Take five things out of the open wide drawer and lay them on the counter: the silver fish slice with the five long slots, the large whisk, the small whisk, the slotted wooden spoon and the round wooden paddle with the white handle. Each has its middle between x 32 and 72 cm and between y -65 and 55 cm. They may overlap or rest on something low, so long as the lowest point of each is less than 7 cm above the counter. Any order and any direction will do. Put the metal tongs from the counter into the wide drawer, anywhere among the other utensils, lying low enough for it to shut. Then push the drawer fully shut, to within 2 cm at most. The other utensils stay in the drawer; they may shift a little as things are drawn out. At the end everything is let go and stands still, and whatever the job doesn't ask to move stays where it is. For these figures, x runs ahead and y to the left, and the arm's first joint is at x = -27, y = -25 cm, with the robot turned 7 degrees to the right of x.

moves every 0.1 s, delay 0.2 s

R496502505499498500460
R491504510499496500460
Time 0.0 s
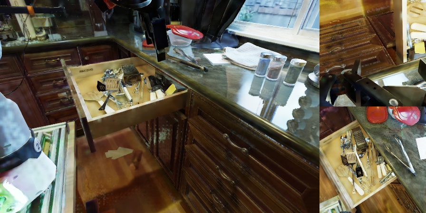C533 R495535367513596525467480592084e378448305

R482508521497491500460
R475511530496487500460
R465516541494481500464
R459519549493478500474
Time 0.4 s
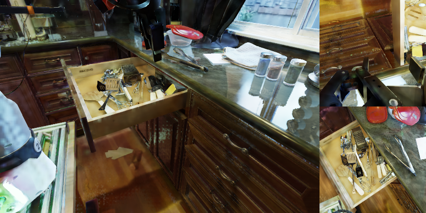C533 R491537372511596524461482590052e379447305

R452523557492474500483
R449525563492472500493
R447527567492470500500
R447527571492469501500
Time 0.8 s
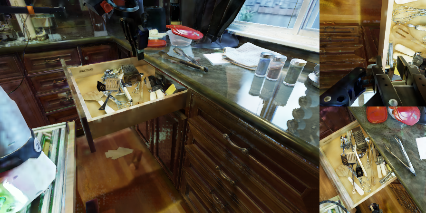C533 R474544390505599516438491578025e384445305

R448527574492468501500
R449527576492468502500
R452534575491468502500
R454541573491468502500
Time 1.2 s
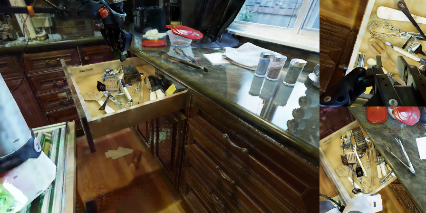C533 R458551407503600509419497558025e392442311

R460552568490468502500
R464561564490469503500
R471566555491471503500
R476568549492473503500
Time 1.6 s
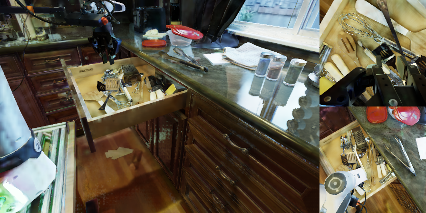C533 R443564424502600498404502529025e406440328

R483562539494477503500
R487555533495481503500
R492542526496486502500
R496530521497490501500
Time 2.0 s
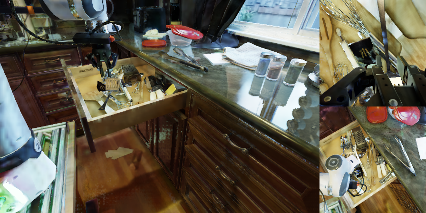C533 R435583434501599490400501503025e421444347

R499518516499494500500
R501509513500496499500
R503503509
R504499508
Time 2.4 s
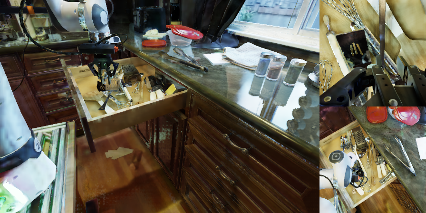C533 R433592438500599487400499494025e428449356

R504498506
R505498505
R505499505
R504499504
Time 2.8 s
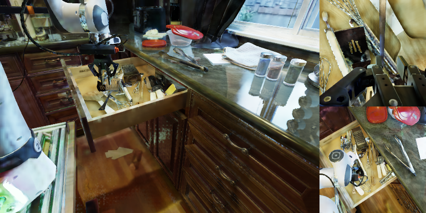C533 R433592438500599487400499493025e429449357

R502500503
hold
hold
hold
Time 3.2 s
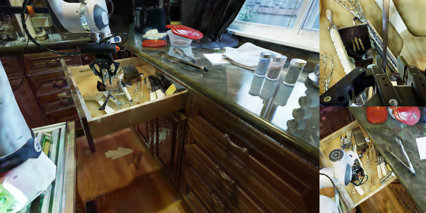C533 R434591439501599487400501493025e429449357

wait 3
R500504498
R500509497
R500517494
R500523492
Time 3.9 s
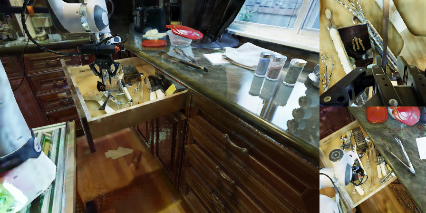C533 R434593439502599488400501493025e430450358

R499528490
R499530490
R498527491
R498524492
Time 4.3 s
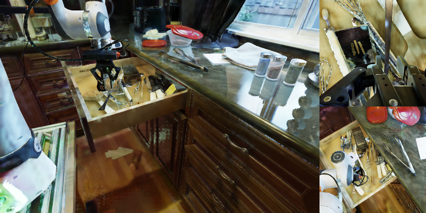C533 R435599438502599487400501493025e432452361

R498518494
R499513495
R499508496
R499504497
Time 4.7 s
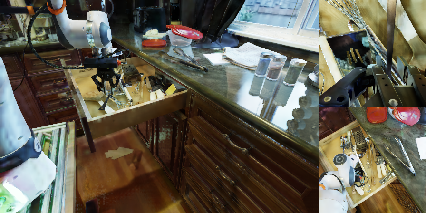C533 R434606437501599487400500493025e434455364

R499501497
R499500497
R499500497
R499500497
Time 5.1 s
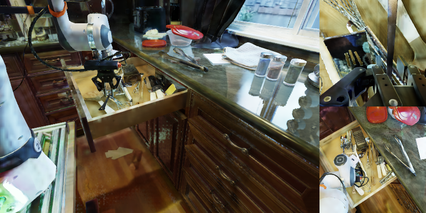C533 R434607437501599487400500493025e435456365

R499500497
R499500497
R499500497
R499500497
R499500497
R499500497500500500475
R499499497500500500475
R499500497500500500477
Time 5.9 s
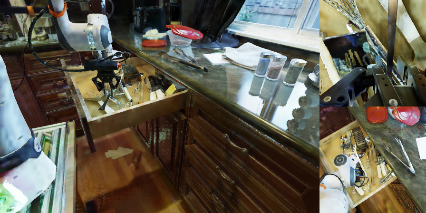C533 R434607437501599488400501493023e434456365

R500502496499500501488
R501502496499500501491
R501502496499500501491
R501498496500500501491
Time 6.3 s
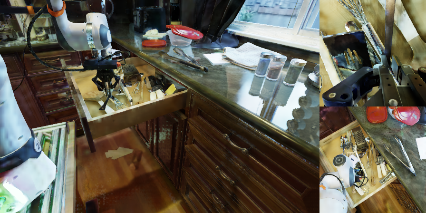C533 R434606437502599488400501493009e434455364

R501494496
R501482496501500501491
R501471496502500501491
R501452498504500501491
R501435500506499501491
R506422499507495500491
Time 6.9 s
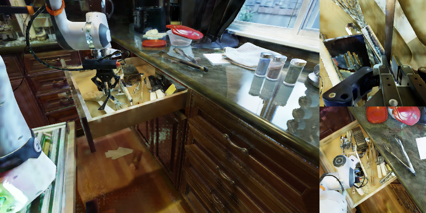C533 R434604436501599489400500494009e432453361

R510414494506491500491
R519419489505489499491
R525427486504489499491
R524442486503490499491
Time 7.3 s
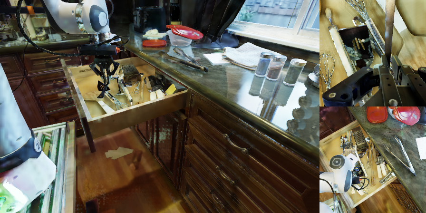C533 R436584438500600497401499490009e424445349

R520455487502491500491
R512469490501493501491
R507478493500495502491
R502484496500496502491
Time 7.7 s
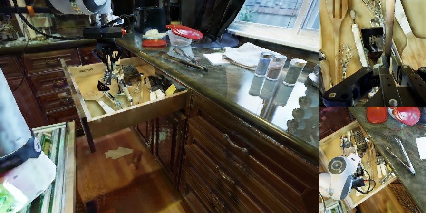C533 R444571434502600500402502483009e416441339

R500487499500497502491
R499488500500498502491
R499488500
R499488500
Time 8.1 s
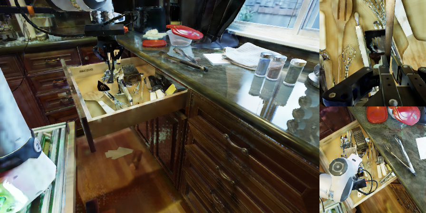C533 R444570434502600500402502482009e414441338

R499488500
R499489500
R499491502
R498494503
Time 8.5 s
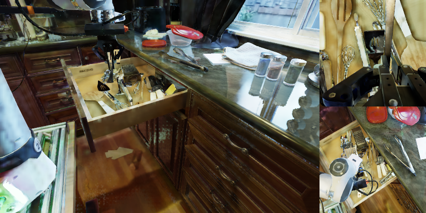C533 R444569433501600500402501481009e414441337

R498498503
R499501502
R500502501
R501502501
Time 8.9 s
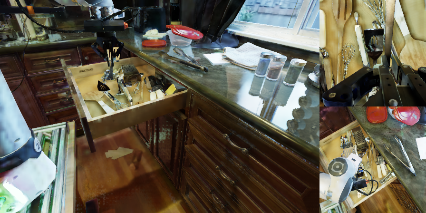C533 R444567433501600500402501480009e412440336

R500502501
R500502501
R499502501
R499502501
R499502501
R500502501
R500501501
R500501502
hold
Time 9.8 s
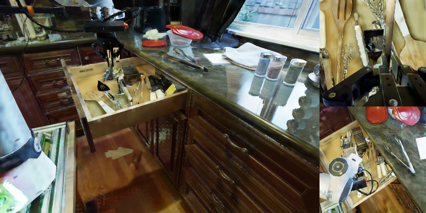C533 R444567433500600500402500480009e413440336

hold
hold
hold
hold
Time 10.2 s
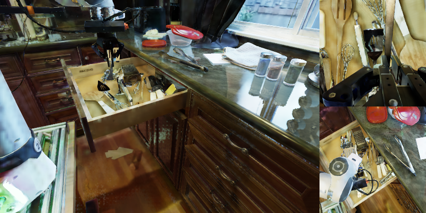C533 R444567434500600500402500480009e413440336

hold
R506498498
R512496496500499500491
R525492493
R536488489500498500491
R550483484
R559479480500497500491
R569476476500497500491
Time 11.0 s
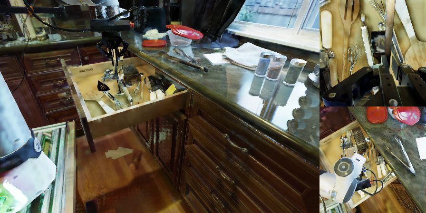C533 R453565432500600500402500479009e414440336

R575473474500496500491
R580474472499496499491
R584476472499495499491
R587481472499495499491
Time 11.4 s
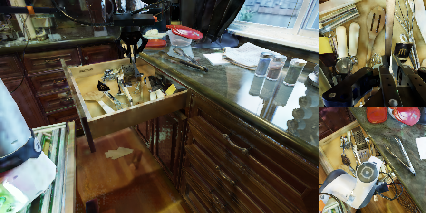C533 R475559426500600501403500476009e418441335

R590487473498495500491
R593494473497495500491
R595499474497494500491
R596502475497494500491
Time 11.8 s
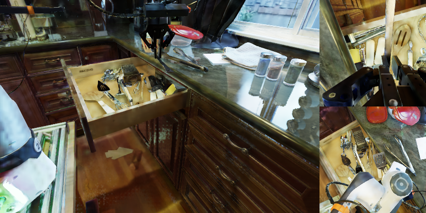C533 R502552417500600503404501473009e425442336

R596503476497494500491
R596503477497495500491
R597503477497495500491
R597502477497495500491
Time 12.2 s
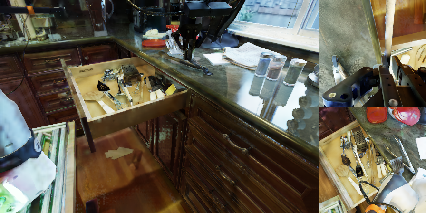C533 R533552408500600503405501468009e441448340

R598502477497494500491
R595505478497494500491
R592509479497495500491
R576524484496496500491
